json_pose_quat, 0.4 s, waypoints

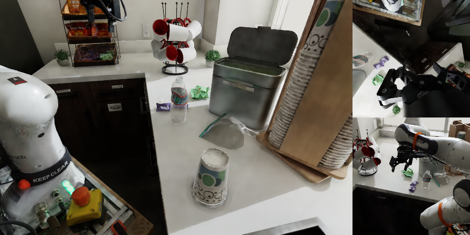R 333 100 333, 3 29 -96, -11 95 29, 89. Camera -64 -502 407, 68 48 -55, 58 -81 0
{"arm": {"position": [0.333, 0.100, 0.333], "rotation": [0.020, -0.051, 0.988, 0.146], "gripper": 0.089}}

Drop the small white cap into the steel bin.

{"arm": {"position": [0.368, 0.079, 0.284], "rotation": [0.016, -0.115, 0.986, 0.119]}}
